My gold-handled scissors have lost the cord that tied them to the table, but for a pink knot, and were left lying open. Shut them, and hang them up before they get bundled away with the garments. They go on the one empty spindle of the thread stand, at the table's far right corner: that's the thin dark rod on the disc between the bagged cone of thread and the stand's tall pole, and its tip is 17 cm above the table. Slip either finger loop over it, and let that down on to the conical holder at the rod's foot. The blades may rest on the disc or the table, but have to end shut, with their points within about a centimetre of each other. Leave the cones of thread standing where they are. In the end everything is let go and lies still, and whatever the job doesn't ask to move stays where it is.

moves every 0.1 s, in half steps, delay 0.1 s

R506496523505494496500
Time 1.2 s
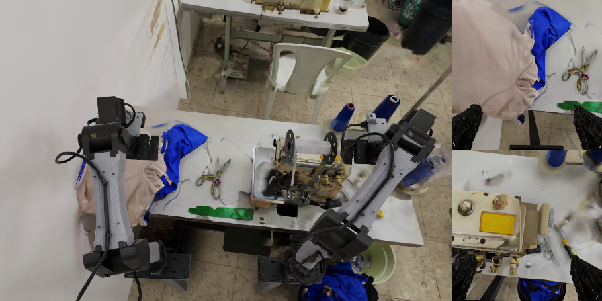C558 R604671351501588547600501495094 L442671355502589545600499497094

R512490544508490493500
R517484572513482487500
R522476592518478484500
R522468598523474480500
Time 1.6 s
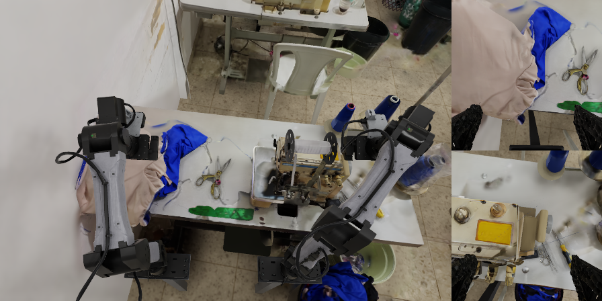C558 R605671356501587549600499499094 L442671355502589545600499497094

R520462599527472479500
R515460603529470478500
R507458605530468477500
R495458607530466477500
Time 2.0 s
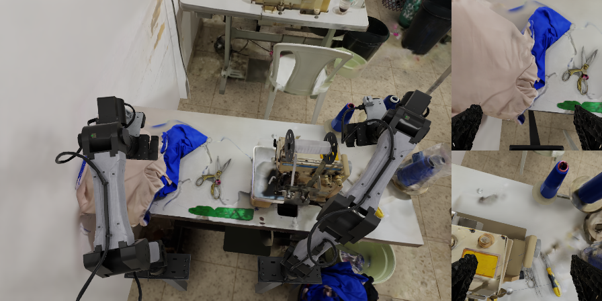C558 R609668370503582557599490509094 L442671355502589545600499497094

R489456607530466475500
R475454603530466475500
R463454599529466474500
R447454589527466474500
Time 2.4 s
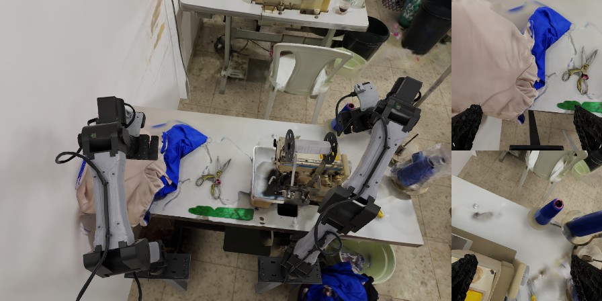C558 R608666383502576564596480520094 L442671355502589545600499497094

R439452583527468472500
R434452574525470473500
R433456566522474472500
R432460556518478473500
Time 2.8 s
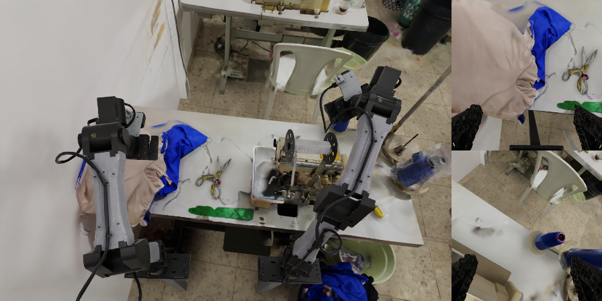C558 R597662394498570571589468534094 L442671355502589545600499497094

R432462548518480473500
R427464541517480474500
R427464535517482474500
R422468526515482476500
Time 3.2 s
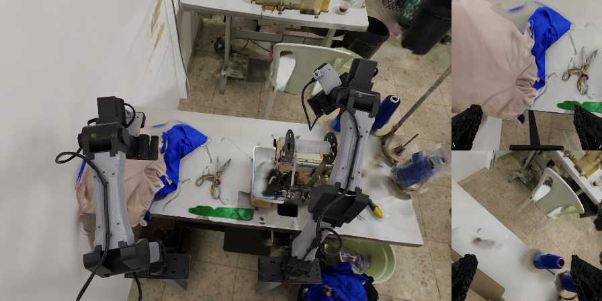C558 R582659402495566575579457543094 L442671355502589545600499497094

R422468519513482477500
R422464511513482477500
R420458507515482476500
R419458503515480476500
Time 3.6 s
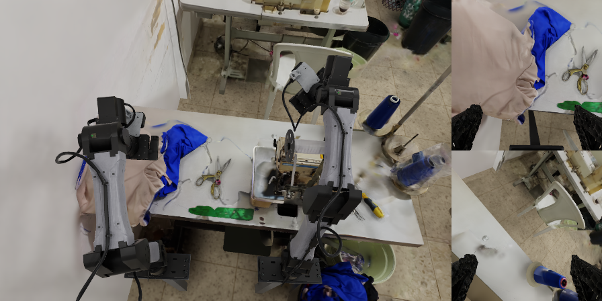C558 R568660405492566575570450552094 L442671355502589545600499497094

R418460500515480476500
R418462495513480477500
R420466493511480477500
R420470488509478476500
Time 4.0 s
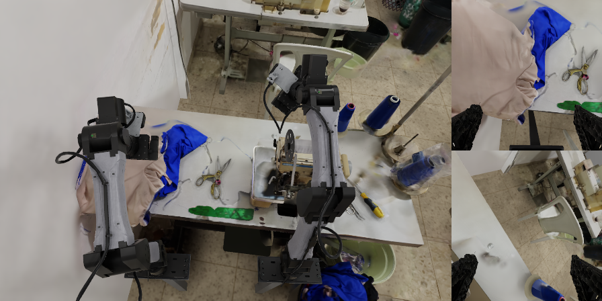C558 R555660406488566574559445559094 L442671355502589545600499497094

R422476486509478476500
R422484481505476475500
R423492477503476476500
R428502473498476475500
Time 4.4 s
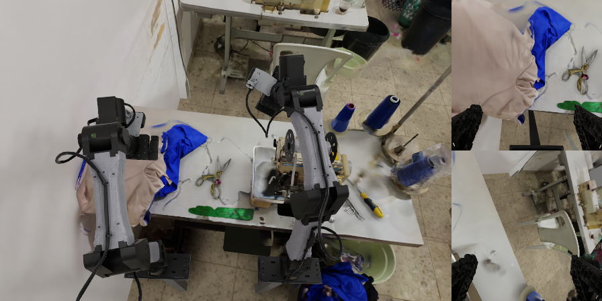C558 R538660404484567573543439566094 L442671355502589545600499497094

R429510471496474476500
R432522467492474475500
R434532465490474476500
R439544461486472477500
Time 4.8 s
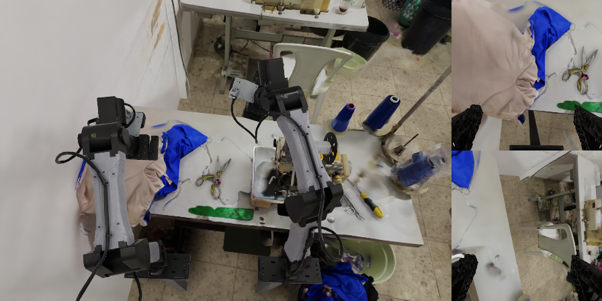C558 R527662400481570569529437572094 L442671355502589545600499497094

R441554461484472476500
R448568456479472475500
R448574452479472475500
R454582450477470476500
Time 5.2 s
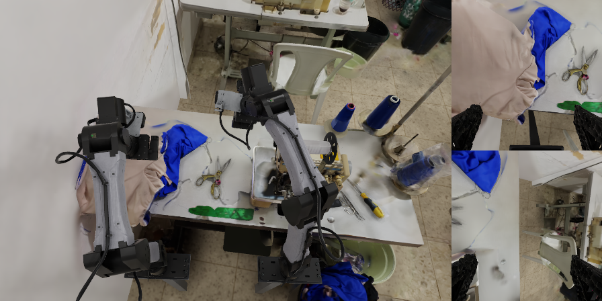C558 R516666394477575562513439578094 L442671355502589545600499497094

R458582449477470476500
R464574447478470478500
R463572445478468478500
R467578444476466478500
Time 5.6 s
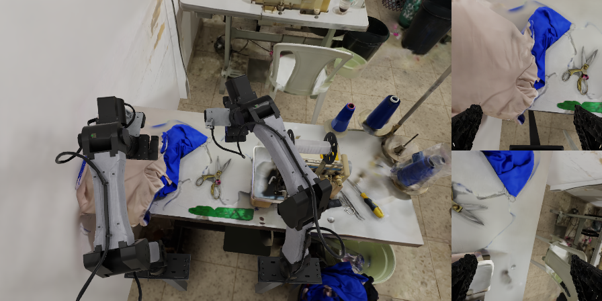C558 R509678387477583551495447585094 L442671355502589545600499497094

R467582444474466479500
R469590443473464482500
R467594444471462482500
R467598445469460483500
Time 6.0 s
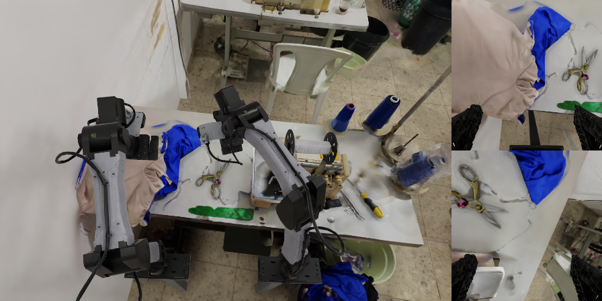C558 R504688380478589540478456587094 L442671355502589545600499497094

R467598450468460485500
R471600451466460486500
R475602449467458488500
R477602451465458488500
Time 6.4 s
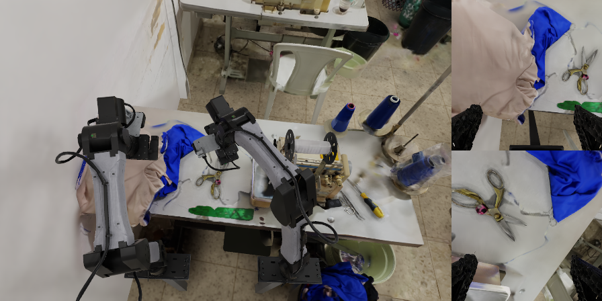C558 R499701374479594525461468586094 L442671355502589545600499497094

R480602452465456490500
R484602457463456491500
R486596458466458492500
R491574461471466495500
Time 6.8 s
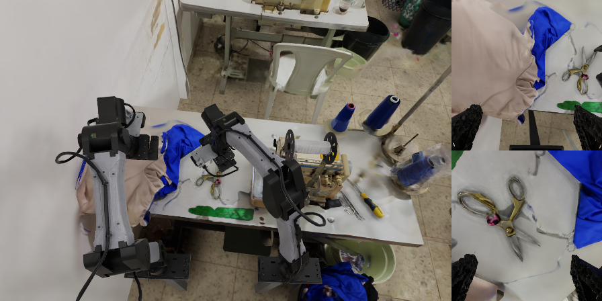C558 R496717371481598508443483580094 L442671355502589545600499497094

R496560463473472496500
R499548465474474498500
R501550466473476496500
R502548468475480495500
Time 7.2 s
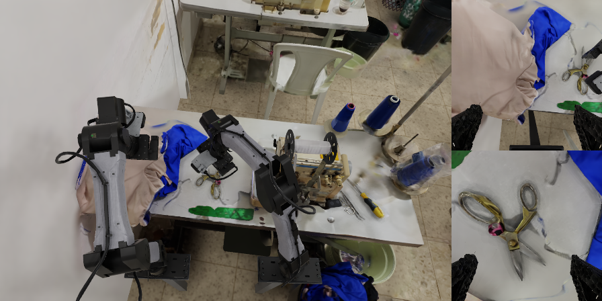C558 R495726369483598498433489573094 L442671355502589545600499497094

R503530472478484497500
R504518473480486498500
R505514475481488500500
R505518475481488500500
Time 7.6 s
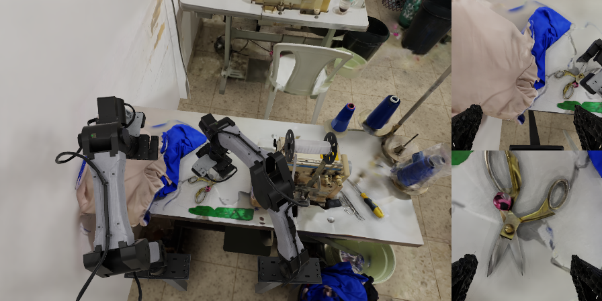C558 R495732368484598493428494569094 L442671355502589545600499497094

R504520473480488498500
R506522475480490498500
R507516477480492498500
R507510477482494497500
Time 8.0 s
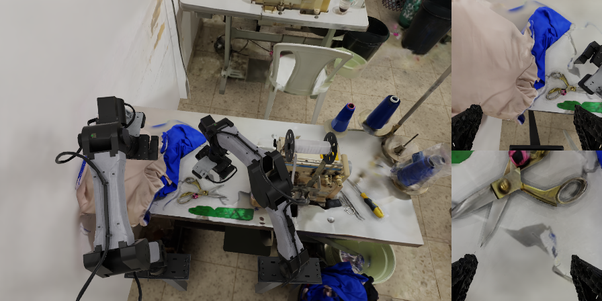C558 R495735367485598489425495566094 L442671355502589545600499497094

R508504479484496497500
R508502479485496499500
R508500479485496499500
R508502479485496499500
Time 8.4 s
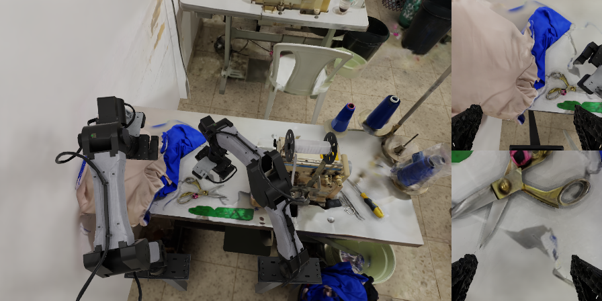C558 R495735367485598488424496565094 L442671355502589545600499497094

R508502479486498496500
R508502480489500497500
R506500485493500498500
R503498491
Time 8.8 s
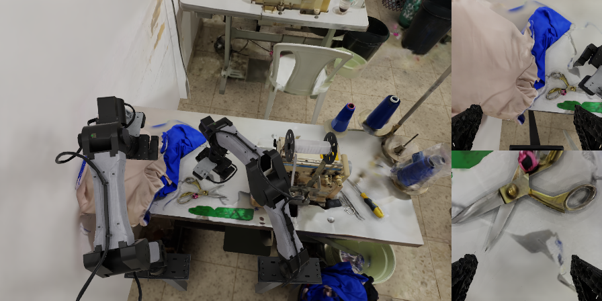C558 R495735365486598483423500564094 L442671355502589545600499497094

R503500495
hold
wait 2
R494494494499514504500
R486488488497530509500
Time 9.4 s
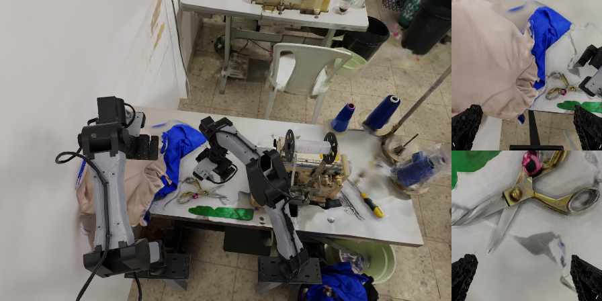C558 R495736364486597482423501564094 L442671355502589545600499497094

R479482486496542514500
R468466494502550518500
R460452500508554523500
R455448504511558526500
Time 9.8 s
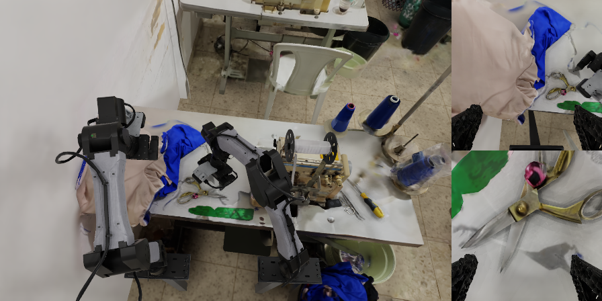C558 R495738359482595477435506576094 L442671355502589545600499497094

R453454505511558526500
R452462507509558527500
R450466508509558527500
R446466507509558527500
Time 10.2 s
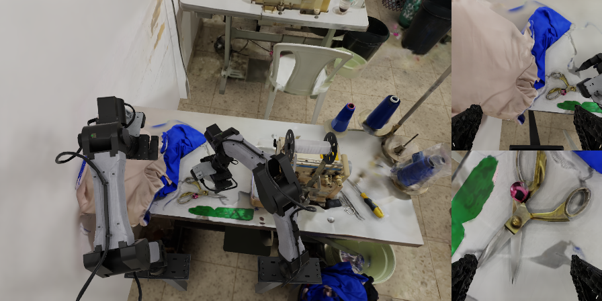C558 R493736357470594482457503590094 L442671355502589545600499497094

R444464508509556528500
R442462511511556528500
R442464511512556530500
R443466512512558530500
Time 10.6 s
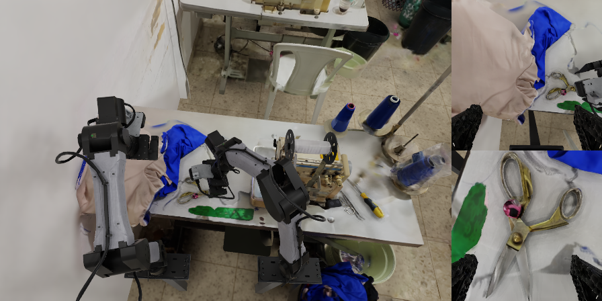C558 R490737353462592489482504598094 L442671355502589545600499497094

R442466515512554530500
R444464521514550529500
R447462526515544527500
R454464526515540527500
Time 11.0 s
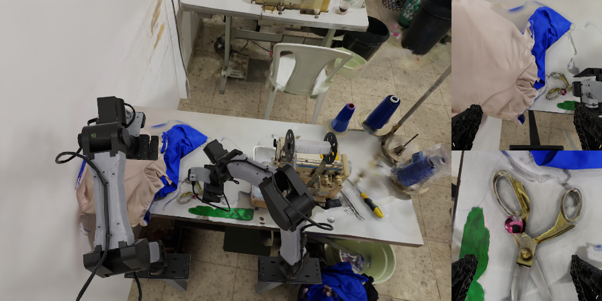C558 R487738350456590496502506600094 L442671355502589545600499497094

R456464527516538524500
R460464526518538523500
R461462528520532521500
R464456531521524518500
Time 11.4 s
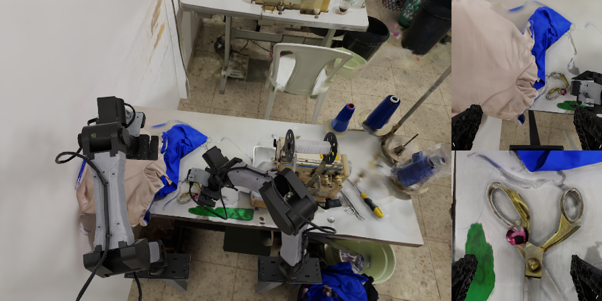C558 R484740348451587502520508598094 L442671355502589545600499497094

R468454536520518517500
R473454534521512514500
R476456531521508514500
R476456529521506512500
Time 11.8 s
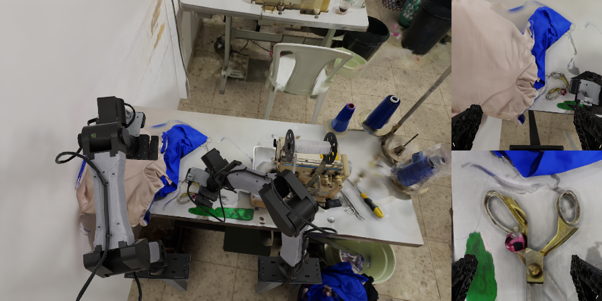C558 R483740349450586506526509596094 L442671355502589545600499497094

R478456528521506512500
R479460526518504511500
R483474520514504510500
R490490514508502506500
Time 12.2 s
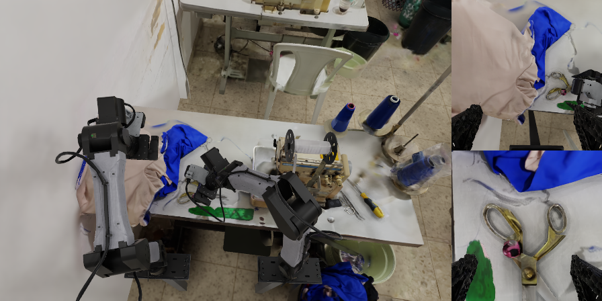C558 R481735351447584512528503596094 L442671355502589545600499497094

R496500506
hold
hold
hold
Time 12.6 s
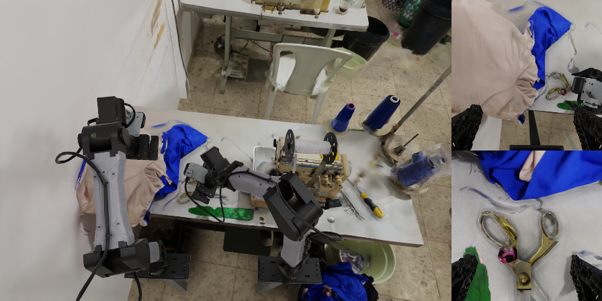C558 R480734353445582515528501596094 L442671355502589545600499497094

R501504497
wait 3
R496516501497502499500
R491530503497506499500
R491540503
R495552504
R501558504497504497500
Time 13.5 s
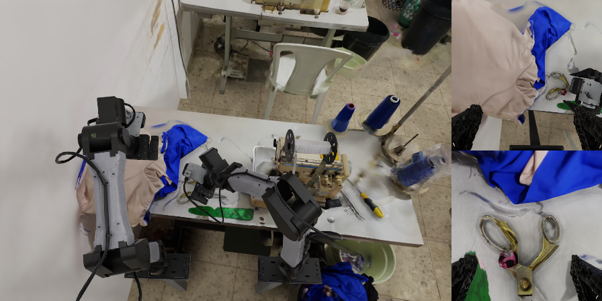C558 R478735353445582516529501596094 L442671355502589545600499497094

R501554504
R501546504
R500540506
R500536506
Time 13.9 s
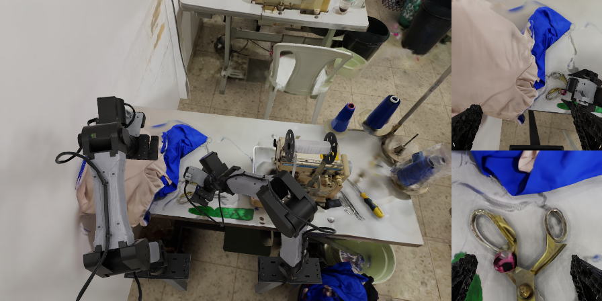C558 R478741353445582517530501595094 L442671355502589545600499497094

R499534504
R501530502
R503528501
R504526499496502495494
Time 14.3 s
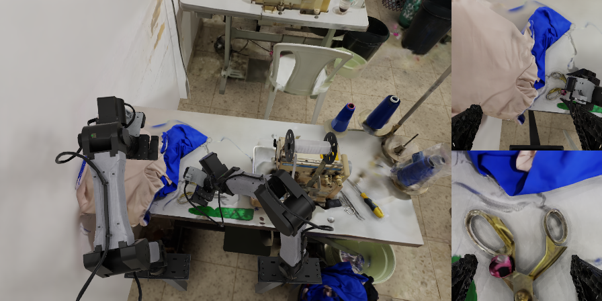C558 R478742353444581517530500595094 L442671355502589545600499497094

R504526499494502496494
R504528499494502496488
R504528499494502496488
R504522499497502497488
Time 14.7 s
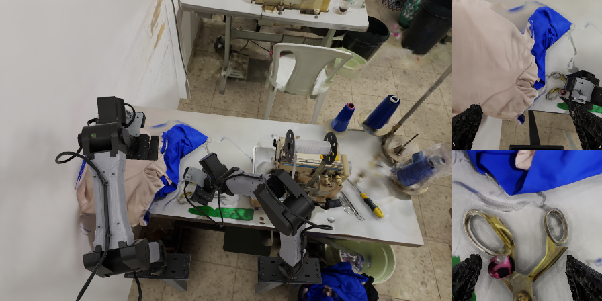C558 R478742353445581517530500595085 L442671355502589545600499497094

R502510499497500499488
R502506499497500499488
R502504499497500499488
R502502499499500498488
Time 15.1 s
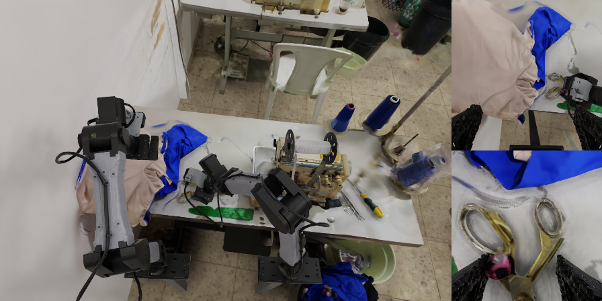C558 R478745353446582517531501595065 L442671355502589545600499497094

R502500499500500500488
R502500499500500500488
R502500499500500500488
R502500499500500500488
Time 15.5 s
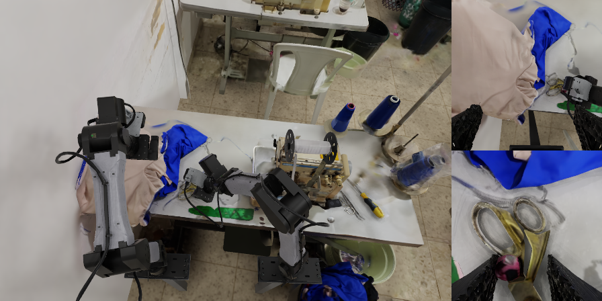C558 R478745353446582517531501595048 L442671355502589545600499497094

R502500499500500500488
R502500499500500500494
R502500499500500500494
R502488499500500500494
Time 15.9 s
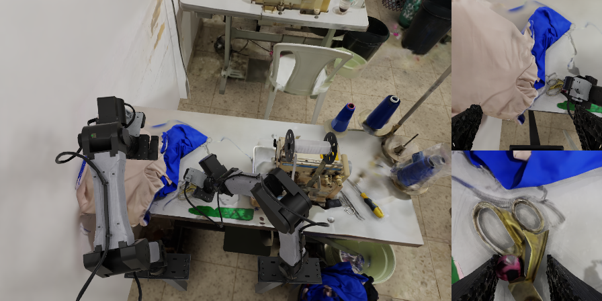C558 R478745353446582517531501595048 L442671355502589545600499497094

R502474499500500500504
R502452499
R502432499
R500402500
R494376508
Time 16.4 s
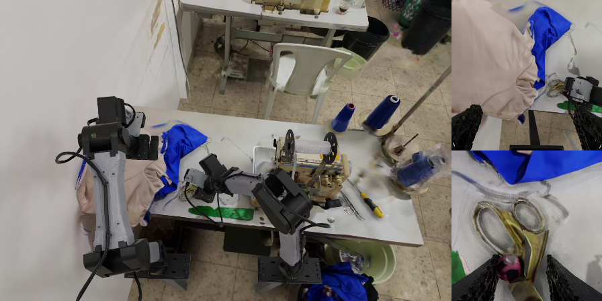C558 R480745351448584514531504595048 L442671355502589545600499497094

R487382517509500508500
R483402520512500511500
R490432514509500510500
R492448509508500506500
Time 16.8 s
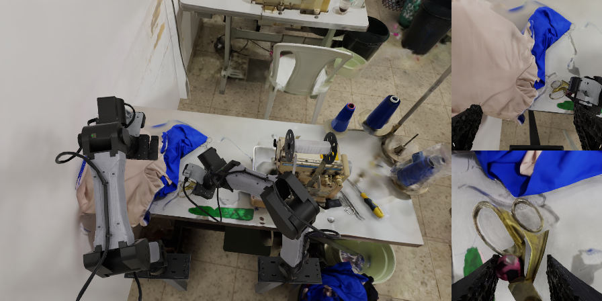C558 R479736352449585513531504595048 L442671355502589545600499497094

R489446512509500508500
R486444515511500509500
R485444518512500511500
R487454517511500509500
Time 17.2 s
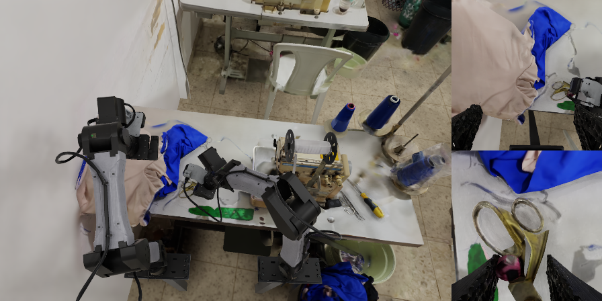C558 R480734351449585513531504595048 L442671355502589545600499497094

R491474511506500506500
R497494505
R500506500
R499506498
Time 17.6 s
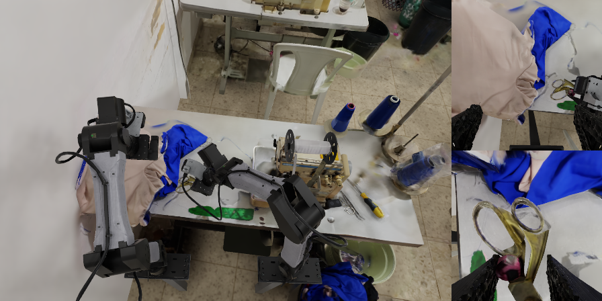C558 R478729353446583517531501595048 L442671355502589545600499497094

R499506498
R500506500
R500506500
R500506500
R499506498
R499506498
R499506498
R500506500
R500506500
R499506498
R497506499
R499506498
R500506500
R507486508502506499500
R514466516503512497500
R524442528505520496500
R532418540509526495500
R541400548511530496500
R548390550513532496500
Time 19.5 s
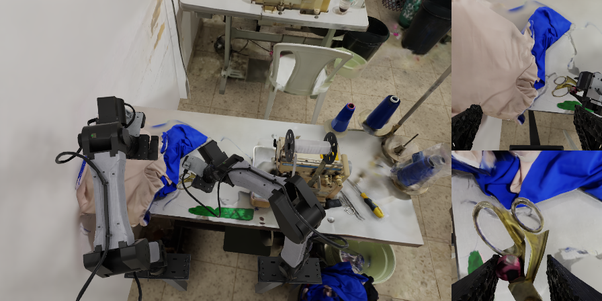C558 R480725356448583520537500593048 L442671355502589545600499497094

R553390546511532494500
R555396545510532492500
R560404541508532493500
R564406540508532493500
